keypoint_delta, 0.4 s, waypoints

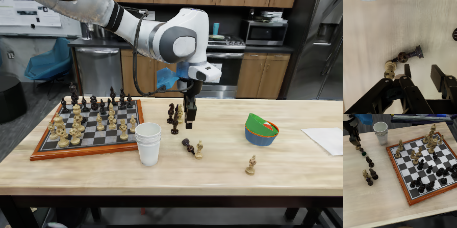R 67 376 605, 2 100 -3, -4 3 100, 35. Camera 481, 1 49 87, 100 -3 0

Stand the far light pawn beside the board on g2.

R543511450495502503497499512
